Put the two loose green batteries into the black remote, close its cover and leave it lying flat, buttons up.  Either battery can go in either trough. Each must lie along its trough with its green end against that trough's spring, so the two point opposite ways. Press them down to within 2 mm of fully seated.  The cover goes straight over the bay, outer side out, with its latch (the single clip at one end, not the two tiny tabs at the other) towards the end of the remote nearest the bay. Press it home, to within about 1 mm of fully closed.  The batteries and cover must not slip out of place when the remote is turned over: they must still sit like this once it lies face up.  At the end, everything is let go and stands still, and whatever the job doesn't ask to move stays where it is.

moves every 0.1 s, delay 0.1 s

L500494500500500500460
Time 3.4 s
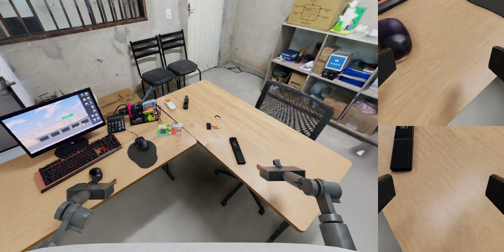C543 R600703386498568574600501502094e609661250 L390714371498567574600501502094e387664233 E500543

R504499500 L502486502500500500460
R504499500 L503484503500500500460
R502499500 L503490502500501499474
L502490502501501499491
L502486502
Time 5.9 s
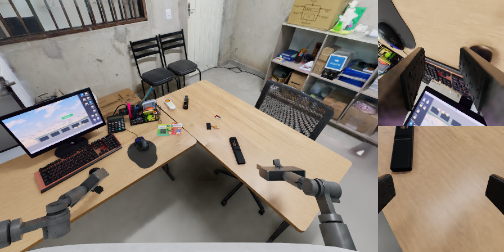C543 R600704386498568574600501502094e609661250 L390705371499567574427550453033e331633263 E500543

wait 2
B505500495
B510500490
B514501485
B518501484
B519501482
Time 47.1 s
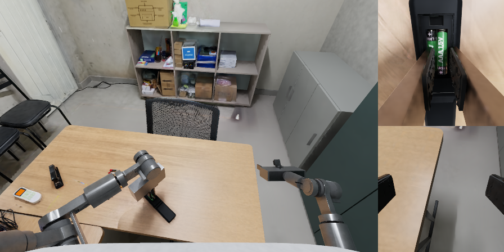C542 R603700391497568573600501503094e612658254 L454719358498600503567499574013e405641297 E500543

L500494500499499499500
L503495497498499498500
L507497495498499498500e498497504
L505498496499500499486e498497504
L502499499500500500486
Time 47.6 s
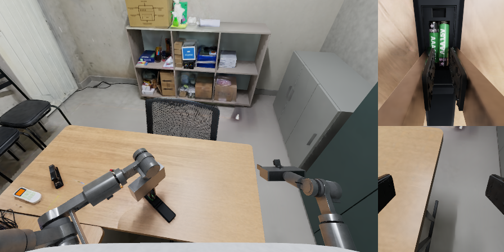C542 R603700391497568573600501503094e612658254 L455718357500600500566500575007e404640298 E500543

hold
L501500501
L500502501500501500500
L500503501
L500505501
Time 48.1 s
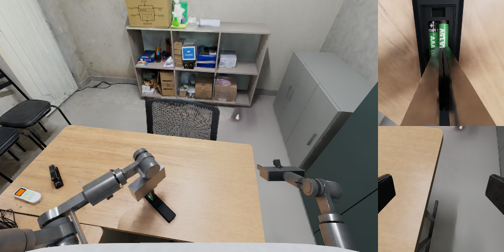C542 R603700391497568573600501503094e612658254 L455718357500600500566500575000e404640298 E500543

L500506500
L501506500
L501506500
L500504500
L500503500
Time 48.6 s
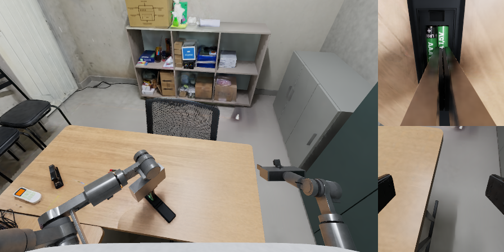C542 R603700391497568573600501503094e612658254 L454721358500600500566500575000e404640298 E500543

L499499499
L497495499
L498492499
L499489500
L500487500500499500540
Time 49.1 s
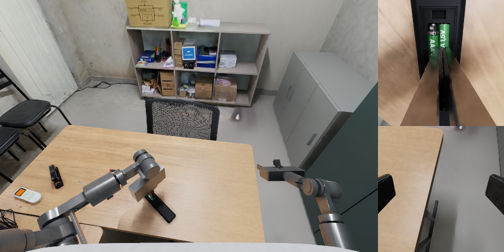C542 R603700391497568573600501503094e612658254 L455719357500600500567500575000e404640298 E500543

L500486500500499500540
L500488500500500500531
L500494500500500500509
hold
hold
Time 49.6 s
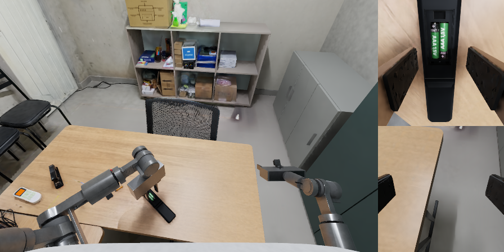C542 R603700391497568573600501503094e612658254 L455714357500600500566500575048e402639299 E500543

hold
L486503502e491500499
L451509509500502501500e468502496
L411513517501504502500e443501492
L385510519503505503500e427498486
L378502518504505504500e425493483
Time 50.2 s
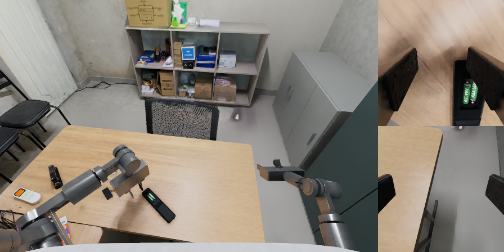C542 R603700391497568573600501503094e612658254 L428717362499600502570500571048e387639296 E500543

L394494514504504504500e437489484
L432492509503502503500e460491489
L474497503e484496495
L496500500
hold
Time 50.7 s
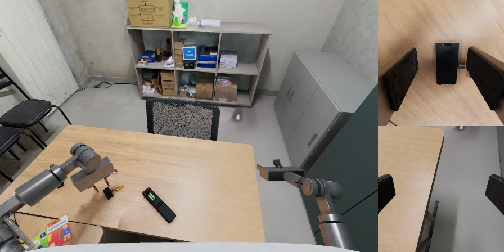C542 R603700391497568573600501503094e612658254 L390715367493600507573500568048e364636291 E500543

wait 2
L502506501e502501499
L504518503501501500500e507504499
L504520503e508505498
L502510501e505502500
L501502501
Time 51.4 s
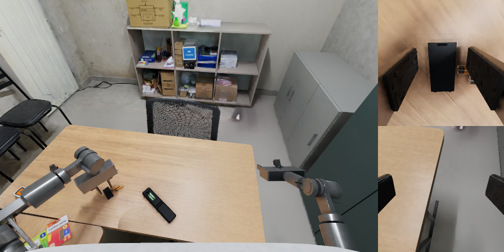C542 R603700391497568573600501503094e612658254 L391721368494600507574499567048e366637290 E500543

hold
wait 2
L498502501500500501494
L497504502500499501494
L498505500
L500505499
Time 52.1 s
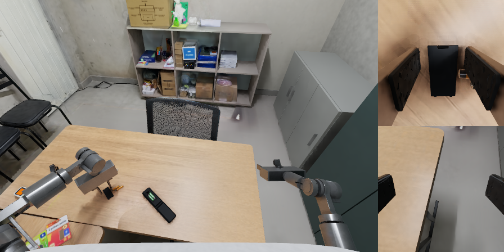C542 R603700391497568573600501503094e612658254 L391723368493599507574500567043e366637291 E500543

L500506499
L500506500
L500503500500500500479
L500500500500500500479
L500500500500500500492
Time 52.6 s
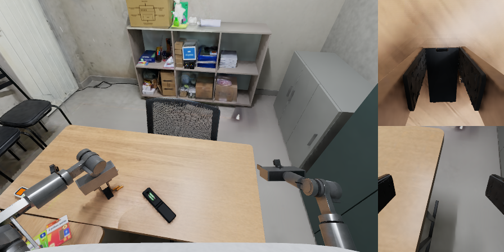C542 R603700391497568573600501503094e612658254 L391725368493599508573500568030e367638290 E500543

L500500499500500500492
L500500500500500500492
L499494499
L499488499
L498487499
L498490499
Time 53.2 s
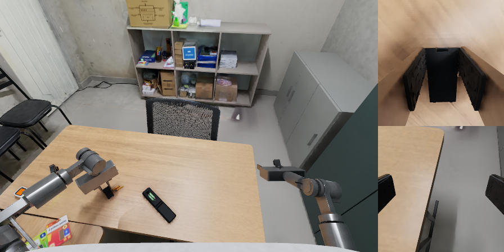C542 R603700391497568573600501503094e612658254 L391722368493599508574500567030e366638290 E500543

L500490500
L500487500
L500486500
L500490501
L500496501
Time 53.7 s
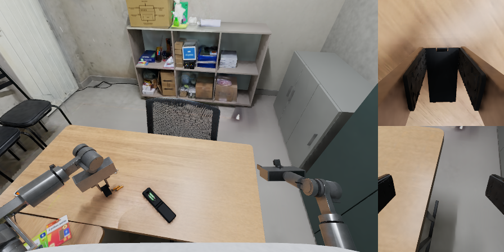C542 R603700391497568573600501503094e612658254 L391716368493599508574500567030e365637291 E500543

hold
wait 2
L513501498499499500490e508501503
L546503495498497499490e528505509
L583502492498497499490e551508515
L605496490500497500490e567507518
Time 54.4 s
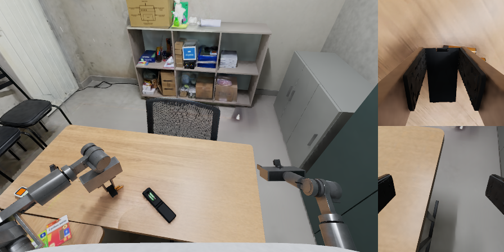C542 R603700391497568573600501503094e612658254 L404716366493600505571501570030e373637293 E500543

L608487490502496501490e571502516
L591482492502497501490e562497513
L558486495502499500490e540496508
L522493499e515498502
L503499500
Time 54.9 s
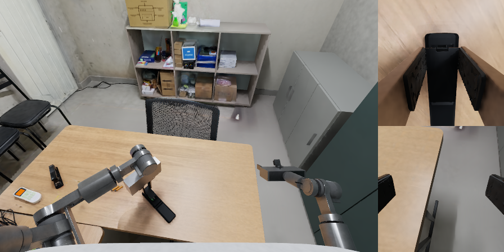C542 R603700391498568573600501503094e612658254 L448711362493599507567499574030e401638300 E500543

hold
hold
hold
L500506500e501502498
L499518499e503505494
L499520499e502506493
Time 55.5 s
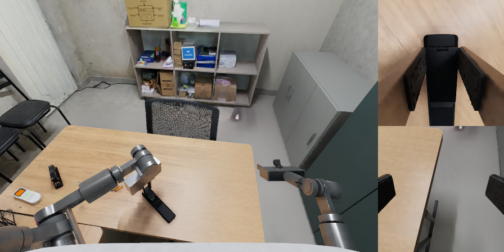C542 R603700391497568573600501503094e612658254 L447713363492599508567500574030e401639300 E500543

L500510499e501503496
hold
hold
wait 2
L501501500
L503502499
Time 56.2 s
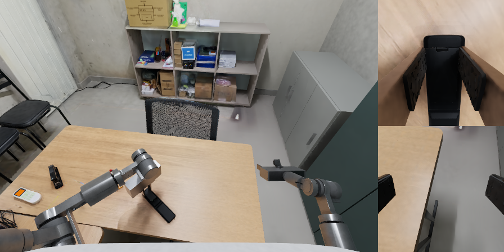C542 R603700391497568573600501503094e612658254 L447717362492599507567500574030e402640298 E500543

L503502499
L502502499
L501502500
L501503500
L500503500
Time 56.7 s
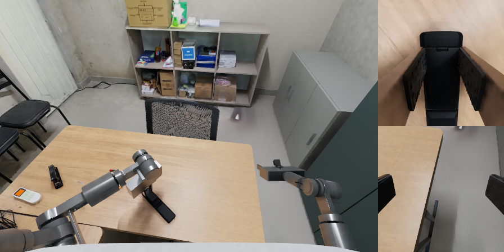C542 R603700391497568573600501503094e612658254 L448718362492599507567500574030e403640298 E500543

L500503500
L500504500
L500504500
L500502499
hold
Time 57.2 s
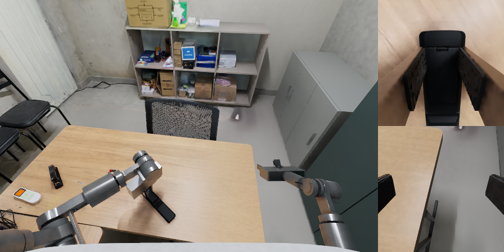C542 R603700391497568573600501503094e612658254 L448719362492599507567500574030e403640298 E500543

hold
hold
hold
L500500499500501500514
L500499499499500500506
hold
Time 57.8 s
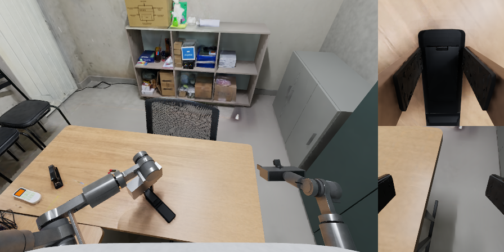C542 R603700391497568573600501503094e612658254 L448720362492599507567500574038e403640298 E500543

L499500500
L499497500
L499493499499500499500
L504494496498500498500
L508497493498499497500
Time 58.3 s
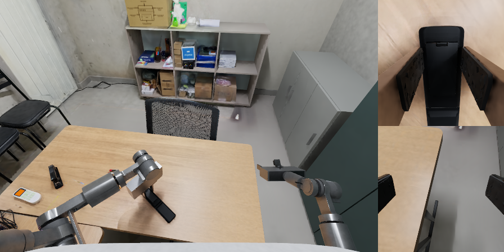C542 R603700391497568573600501503094e612658254 L449718361493600506567500574036e403640298 E500543

L505499495
L504500495498500499473
L506499493498500499473
L505499495499500499492
L502500499
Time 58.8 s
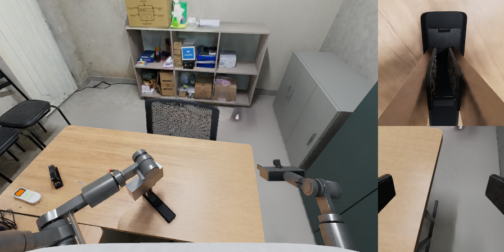C542 R603700391497568573600501503094e612658254 L451717358496600504567500574010e403641297 E500543

L501500501
L501500501
L500501500
L500503500
L500505501
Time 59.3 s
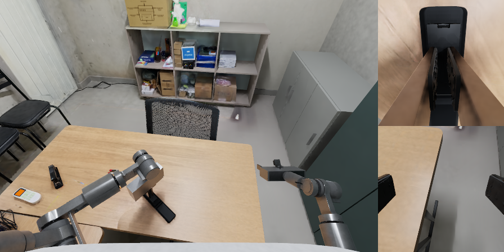C542 R603700391497568573600501503094e612658254 L451718358496600503567500574008e404641297 E500543

L500505501
L500505500
L500503500
L500502500
hold
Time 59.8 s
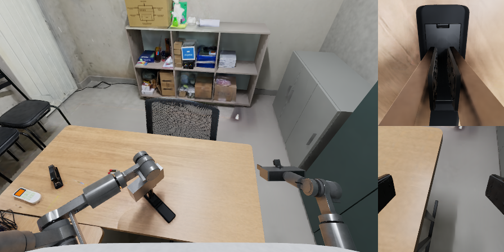C542 R603700391497568573600501503094e612658254 L451720359496600503567500574008e404641297 E500543

L499497499
L499494498
L499492499500499500540
L500490500500499500540
L500492500500500500539
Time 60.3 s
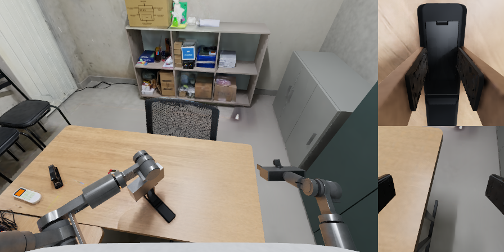C542 R603700391497568573600501503094e612658254 L452718358497600504567500575038e404641297 E500543

L500495500500500500519
L500496500
L500497500
Le497497504
Le497497504
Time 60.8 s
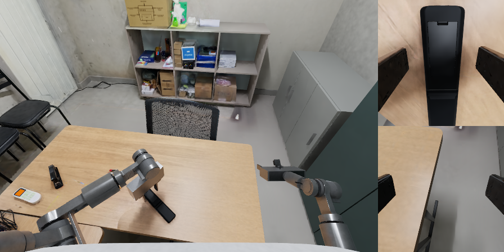C542 R603700391497568573600501503094e612658254 L452716358496600504566500575067e404641297 E500543

hold
hold
hold
L500505501498501498500
L500511502497501497500
L500512503497500497500
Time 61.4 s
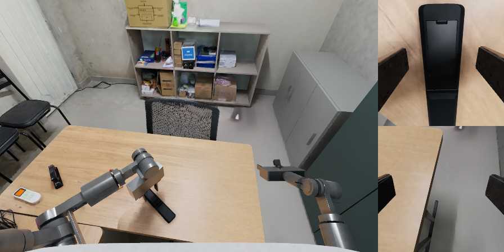C542 R603700391497568573600501503094e612658254 L452717358498600502567500574067e403640298 E500543

L501507502
L501506501
L500509501
L500506500
L501505500
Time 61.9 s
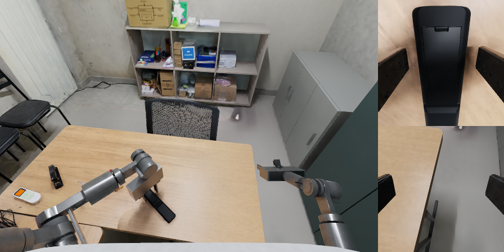C542 R603700391497568573600501503094e612658254 L451722359500600500567500574067e403639299 E500543

L500507500
L500506500
L501502500500501500460
L500500500501501500460
L500500500500500500460
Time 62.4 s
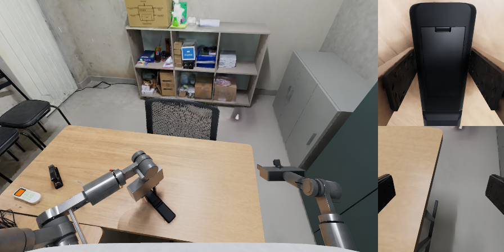C542 R603700391497568573600501503094e612658254 L452724359500600500567500574048e403640299 E500543

L500500500500500500460
L500500500500500500460
L498495499
L499488499
L499489499
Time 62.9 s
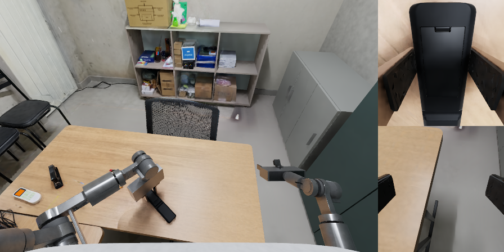C542 R603700391497568573600501503094e612658254 L452723359500600500568500574048e403640298 E500543

L499489500
L500487500e496495506
L500489500
L499495500
hold
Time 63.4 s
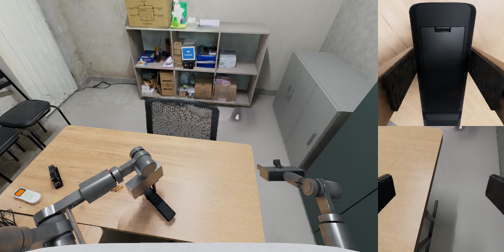C542 R603700391497568573600501503094e612658254 L452717359501600500568499574048e401639300 E500543

hold
hold
L507499500499500497490e501500500
L525495501499502489490e500502497
L547487504501506479490e498505493
L563475509504507470490e497508489
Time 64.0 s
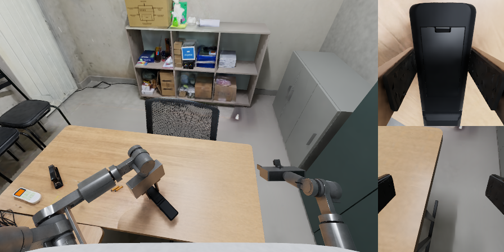C542 R603700391497568573600501503094e612658254 L459715359512599500569492572048e400639299 E500543

L570458517508506463490e496510486
L567439527513505460490e497511484
L555421536518501460490e498511483
L537409544521497462490e498510483
L515405547522493466490e498509485
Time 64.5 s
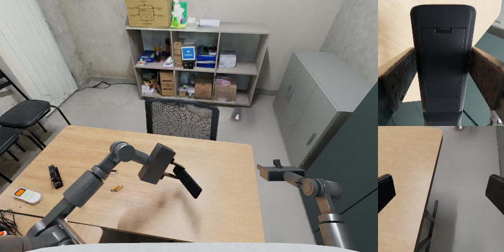C542 R603700391497568573600501503094e612658254 L492683374574565518548431554048e399644291 E500543

L495409545521490471490e498508485
L482422538519489478490e499507487
L479441528514491484490e500505490
L486466516508494491490e500503495
L495489506503497497490e500501497
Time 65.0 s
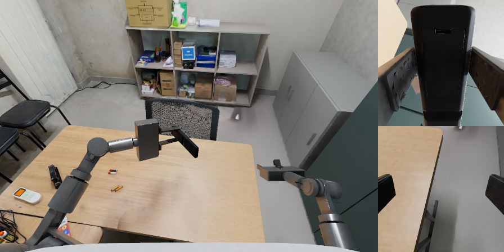C542 R603700391497568573600501503094e612658254 L487642395587518546505404528048e398648285 E500543

hold
hold
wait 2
R496503500499500502500e499500502
R484510501495501509500e495498510
R466515503490502519500e489496521
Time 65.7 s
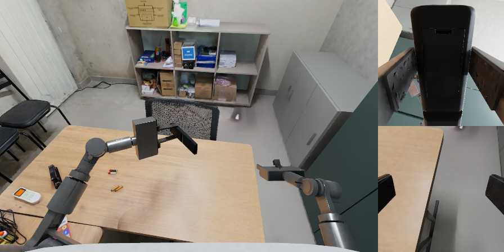C542 R602701391496569572600504502094e611658256 L487641396586516548503403526048e398648284 E500543

R446514504487501527500e484494530
R426506504484499533500e480491537
R409491502482497538500e477487543
R396469499481495542500e476483545
R391447495481491544500e475479546
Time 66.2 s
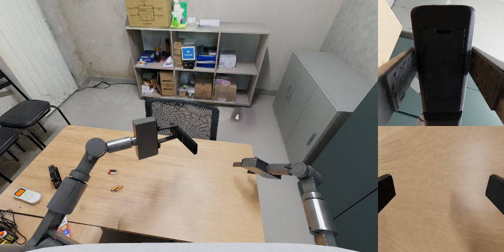C542 R564703391451572549580559494094e602653273 L487641396586516548503403526048e398648284 E500543

R395425492483488543500e474476545
R406408489485486542500e475474541
R422400486487485539500e477473537
R442403484489486534500e479475531
R460415485493487528500e482478524
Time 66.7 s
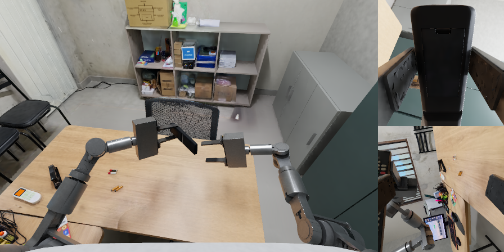C542 R515659384403522513519596480094e589641295 L487641396586516548503403526048e398648284 E500543

R476435488495490521500e487483518
R488462493497494512500e493490510
R496487498499498504500e498496504
R499498500
hold
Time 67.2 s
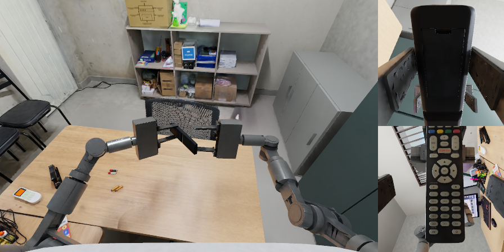C542 R505636379400496500496597474094e583634302 L487641396586516548503403526048e398648284 E500543

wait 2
R490501500e496498501
R472504501501500500500e488494503
R470506501e487493504
R485502500e494495503
R497500500
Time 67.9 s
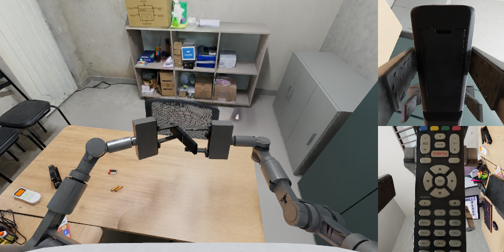C542 R496637379400496500496597474094e579633302 L486641396586516548503403526048e398648284 E500543

hold
hold
hold
R500500500500499500460
R500500500500499500460
R500499500500500500460
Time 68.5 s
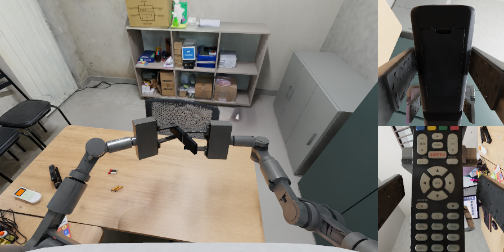C542 R495637379400496499496597474066e579632303 L487641396586516548503403526048e398648284 E500543

R500500500500500500460
R500501500500500500460
R500500500500500500460
R499500500500500500460
hold
